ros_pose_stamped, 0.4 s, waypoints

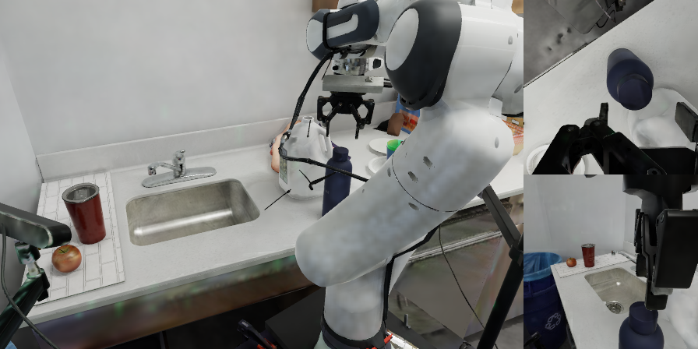R 318 -270 262, 1 1 -100, 73 69 1, 71. Camera -328 443 675, 71 -50 -49, -58 -82 -1
pose: {position: {x: 0.3177, y: -0.2704, z: 0.2616}, orientation: {x: 0.395, y: 0.919, z: 0.005, w: 0.002}}
gripper: {position: 0.0708}

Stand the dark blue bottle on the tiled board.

pose: {position: {x: 0.3156, y: -0.2696, z: 0.2121}, orientation: {x: 0.396, y: 0.918, z: 0.002, w: 0.002}}
gripper: {position: 0.0706}
